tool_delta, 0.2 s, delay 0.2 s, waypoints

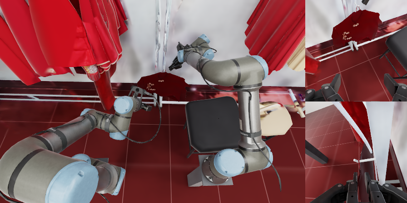R 137 1019 862, -70 68 -22, -2 28 96, 18. L -63 917 503, 22 84 49, 91 0 -41, 87. Camera 1205, 0 87 49, 100 0 0

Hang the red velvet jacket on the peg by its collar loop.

R504478454500500500522 L501500500500500500500
